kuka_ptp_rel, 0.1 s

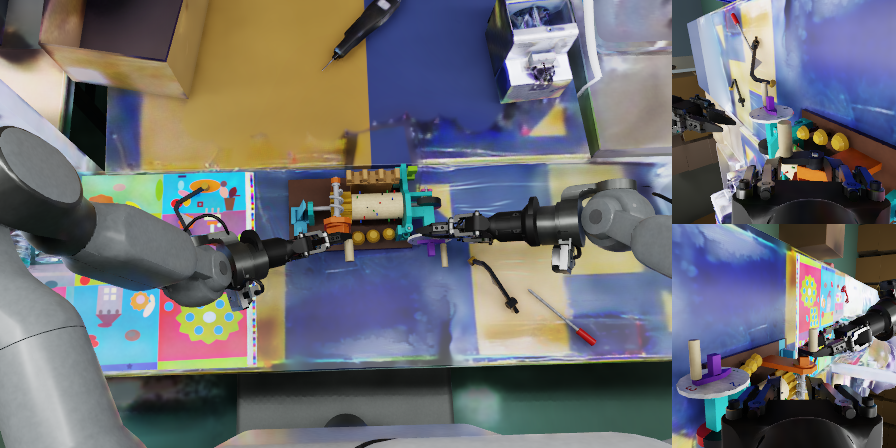R joints 20 24 -101 91 -56 30 33, 383 -139 160, 9 86 -50, -3 50 86, 29. L joints 148 66 -45 -102 14 20 -37, 386 10 116, 28 -79 -54, 2 57 -82, 48. Camera 136 23 1135, 26 -1 -96, -3 -100 0

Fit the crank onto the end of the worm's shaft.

R: GRIP(29.9)
L: PTP_REL {A1 -1.20, A2 0.89, A3 0.09, A4 -1.15, A5 -0.60, A6 0.43, A7 2.31}
L: GRIP(4.9)
